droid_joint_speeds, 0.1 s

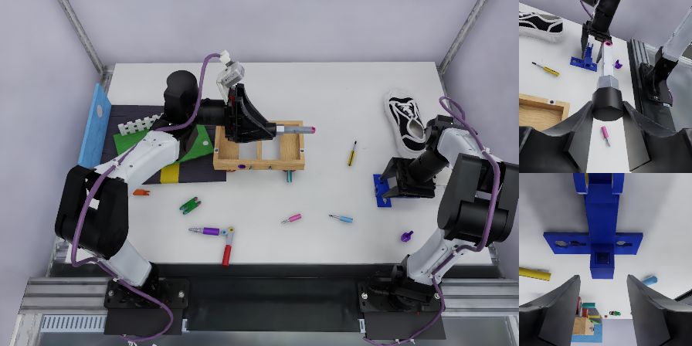R joints -15 98 61 -55 -12 75, 277 -308 50, 2 21 -98, -100 1 -1, 51. L joints -22 93 62 29 70 -22, 306 14 274, -2 -100 -3, -92 1 39, 31. Camera -181 12 955, 48 2 -88, 1 -100 -2

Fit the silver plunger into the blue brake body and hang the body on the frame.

[0.00, 0.05, -0.08, 0.13, 0.00, 0.00, 0.40, 0.00, 0.00, 0.00, 0.00, 0.00, 0.00, 0.79]
